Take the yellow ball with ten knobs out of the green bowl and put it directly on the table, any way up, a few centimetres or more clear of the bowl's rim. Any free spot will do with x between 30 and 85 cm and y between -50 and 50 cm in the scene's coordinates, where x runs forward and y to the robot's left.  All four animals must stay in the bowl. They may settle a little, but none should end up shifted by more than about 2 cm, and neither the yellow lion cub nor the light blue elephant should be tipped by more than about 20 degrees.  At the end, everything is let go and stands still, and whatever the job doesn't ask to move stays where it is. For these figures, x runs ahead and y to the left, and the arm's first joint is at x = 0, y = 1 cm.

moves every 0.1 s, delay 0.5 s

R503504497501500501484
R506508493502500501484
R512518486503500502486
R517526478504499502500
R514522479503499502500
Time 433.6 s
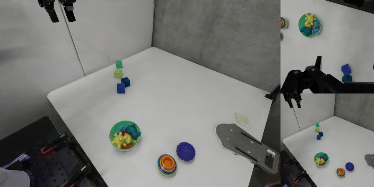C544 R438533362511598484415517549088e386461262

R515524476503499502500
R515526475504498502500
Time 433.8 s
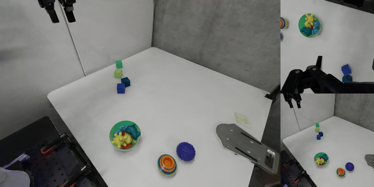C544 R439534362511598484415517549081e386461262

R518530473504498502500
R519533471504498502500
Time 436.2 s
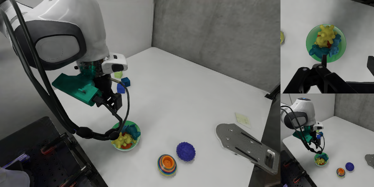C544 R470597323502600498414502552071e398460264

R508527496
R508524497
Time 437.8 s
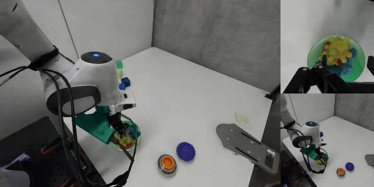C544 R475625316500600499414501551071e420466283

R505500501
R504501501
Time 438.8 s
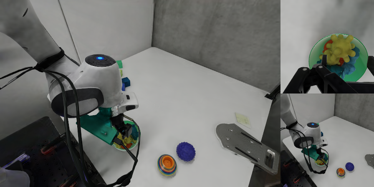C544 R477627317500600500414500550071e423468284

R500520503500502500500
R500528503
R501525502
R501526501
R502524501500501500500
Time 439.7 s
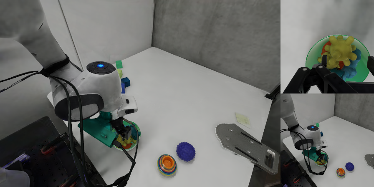C544 R476633318501600500414500552071e428471289

R502511501
R501511501
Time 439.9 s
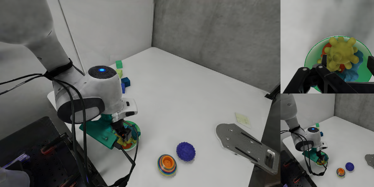C544 R476636318501600500415500552071e430473291

R501508500
R501508500
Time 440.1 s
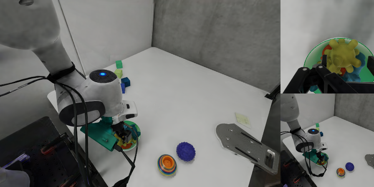C544 R476639318501600500415500553071e433475292

R501508500
R501507501
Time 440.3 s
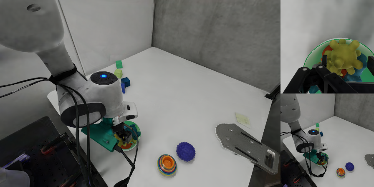C544 R476640318501600500415500553071e434476293

R501505501
R501503500
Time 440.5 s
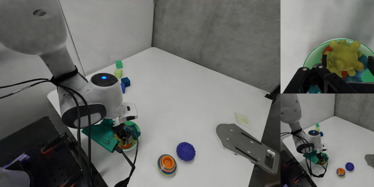C544 R476642318501600500415500553071e435477294

hold
hold
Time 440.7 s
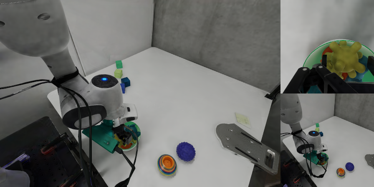C544 R476643318501600500415500553071e436478294

hold
hold
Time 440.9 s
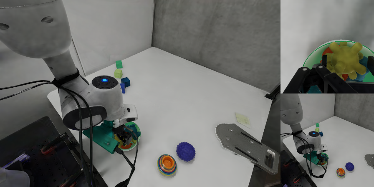C544 R476644318501600500415500553071e437479295

hold
hold
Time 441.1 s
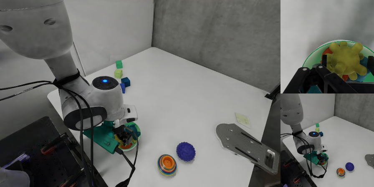C544 R476645318501600500415500553071e438479295

R500500500500500500460
R500500500500500500460
R500500500500500500460
R500500500500500500460
R500500500500500500460
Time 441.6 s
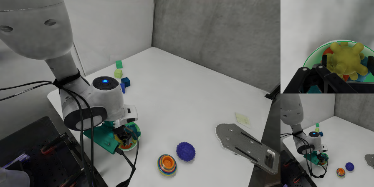C544 R476645318501600500415500553071e438479295

R500500500500500500460
R500500500500500500460
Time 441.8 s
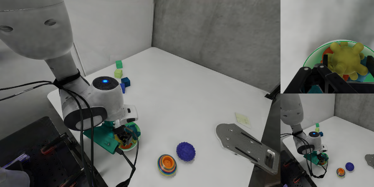C544 R476645318501600500415500553064e438479295

R500500500500500500460
hold
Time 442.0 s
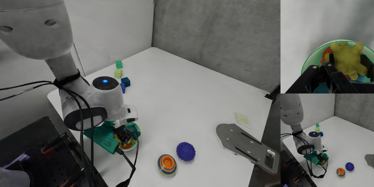C544 R476645318501600500415500553047e438479295

hold
hold
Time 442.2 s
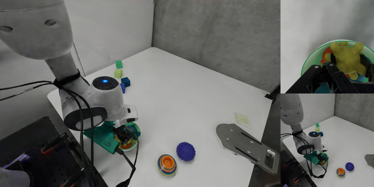C544 R476645318501600500415500553045e438479295

hold
R500498500
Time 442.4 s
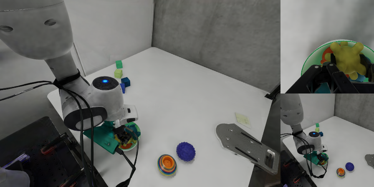C544 R477645318501600500415500553045e438479295

R499497500
R499494500
R499491499
R498486499
R497481498
R497473498
R495468497
R493460496
R491454496
R486453499
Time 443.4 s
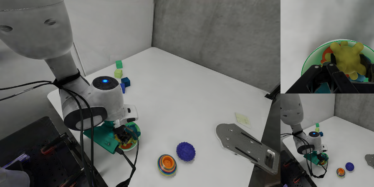C544 R477644318501600501415501553045e437479295

R482453502
R478461503
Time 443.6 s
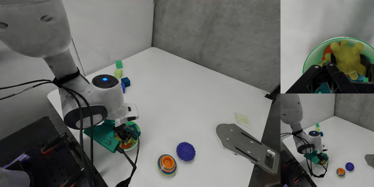C544 R478642319502600501415501553045e436478294

R477468503
R480478500498502502490
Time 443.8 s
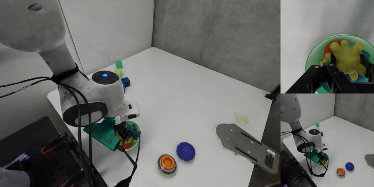C544 R478638319502600501415501553045e433475292

R484486497498503502490
R487491495498503502490
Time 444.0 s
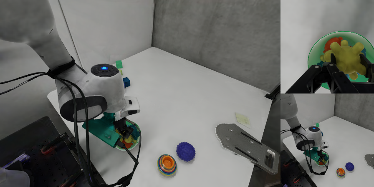C544 R479633319502600502415501552045e429472289

R489493494498503501490
R490494495498502501490
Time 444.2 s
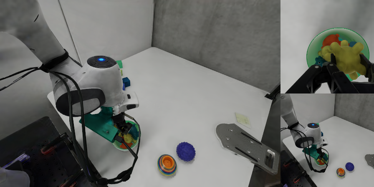C544 R477628321502600502414501551045e424469286

R490494495498502501490
R491494497
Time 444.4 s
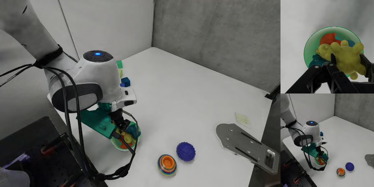C544 R476625322502600502414500551045e421467285

R494494498
R497496499
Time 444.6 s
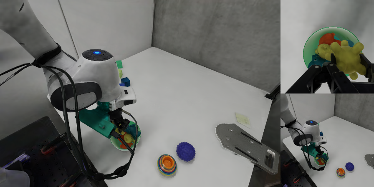C544 R475625322501600502414500551045e421467284

R499498499
hold
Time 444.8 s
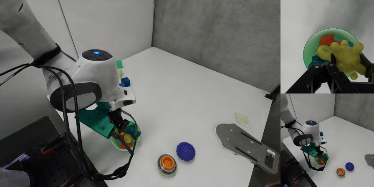C544 R474625321501600501414500552045e420467284

hold
R501502500
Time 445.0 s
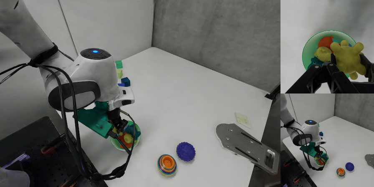C544 R473624321501600500415500553045e419466283

R501502501
R501502501
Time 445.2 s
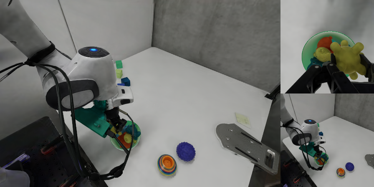C544 R472623321501600500415500553045e418466282

R501502501
R501502501
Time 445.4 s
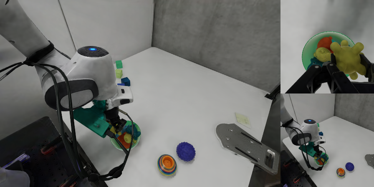C544 R472623320500600500415500553045e418465282

R501502501
R501502501
R501502501
R501502501
R502502501
R502501501
R502500501
R502500502
R502500502
R502500501
hold
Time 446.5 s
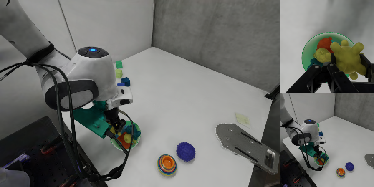C544 R472623320500600500415500553045e418466282

hold
hold
hold
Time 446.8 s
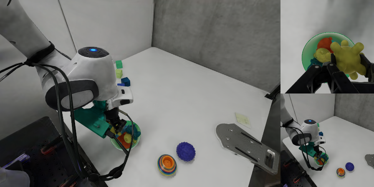C544 R472623320500600500415500553045e418466282

R496500504
R492500508
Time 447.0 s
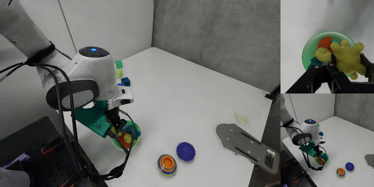C544 R473623320500600500415500553045e418466282

R482502517
R473505526
R467510531
R465514533
R467516530
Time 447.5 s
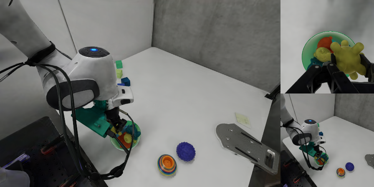C544 R472623321500600500415500553044e418466283

R470521528
R472525527
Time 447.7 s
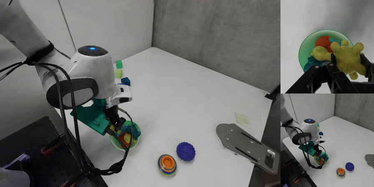C544 R470624323500600500415500552044e418466283

R474527526
R477532525
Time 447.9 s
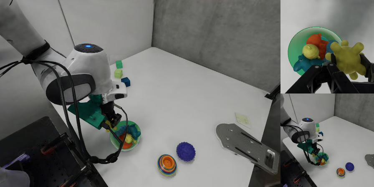C544 R465625329500600500415500552044e417466286

R479536525
R482536522
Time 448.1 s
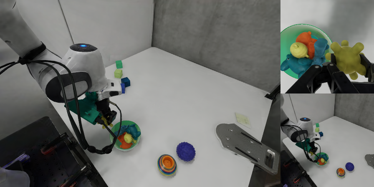C544 R460627333500600500414500552044e417467289

R486538519
R490536515
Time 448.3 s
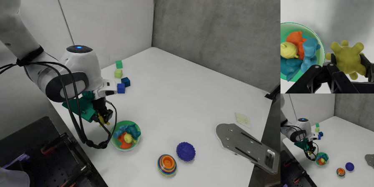C544 R455630337500600500415500552044e418469293

R493532512
R496524509
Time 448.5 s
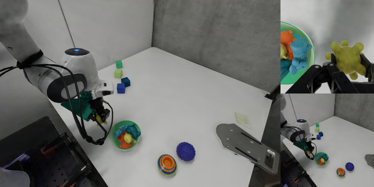C544 R451634341500600500414500552044e419471297

R498520507
R500517506
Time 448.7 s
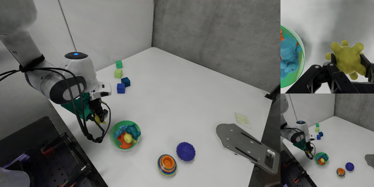C544 R448639344500600500414500552044e420475303

R500514505
R500513504
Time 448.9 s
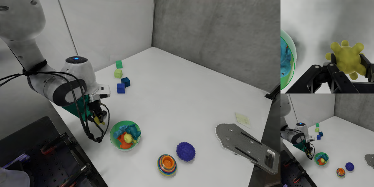C544 R446644346500600500414500552044e422478308

R500511504
R500511503
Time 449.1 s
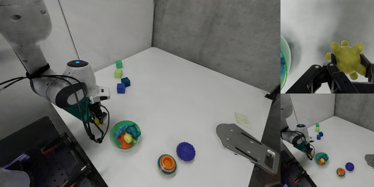C544 R445648347500600499414500552044e423481312

R500510503
R500510502
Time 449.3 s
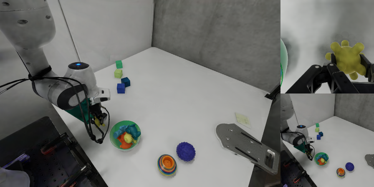C544 R445650347500600499414500552044e424483314

R500507502
R501504502
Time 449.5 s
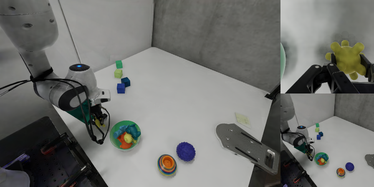C544 R445652348500600499414500552044e425485315

R501501502
R501500502
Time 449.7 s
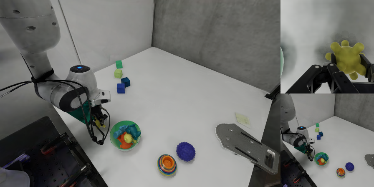C544 R445654348500600499414500552044e426486316

R501500502
R501500502
